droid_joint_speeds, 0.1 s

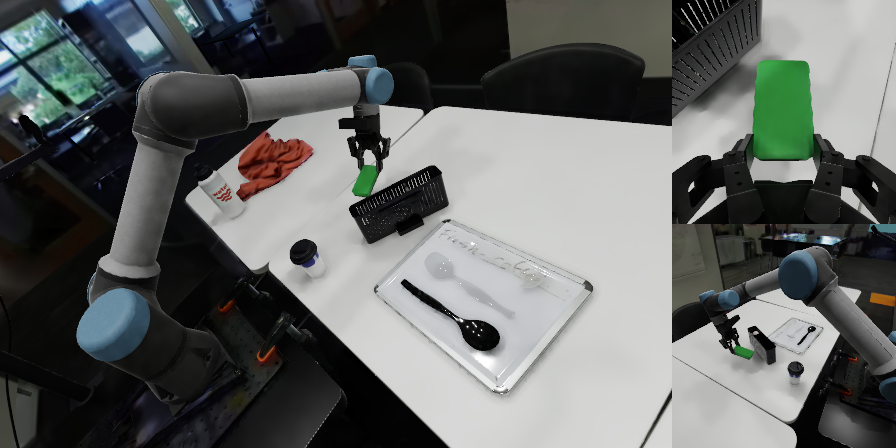R joints -183 -35 61 -93 -91 162, 704 89 114, -38 0 -92, -24 96 10, 50. Camera 196 -630 677, 31 72 -62, 66 -63 -40

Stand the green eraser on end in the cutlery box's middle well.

[-0.24, -0.57, 0.59, -0.46, 0.27, -0.57, 0.88]
